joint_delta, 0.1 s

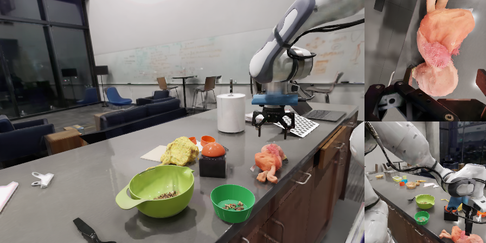R joints -27 -12 -7 -144 -1 133 36, 368 -250 118, 0 0 -100, 94 34 0, 86. Camera 34 493 401, 73 -63 -26, -67 -74 -6

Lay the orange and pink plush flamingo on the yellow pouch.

R502539499477507561497501
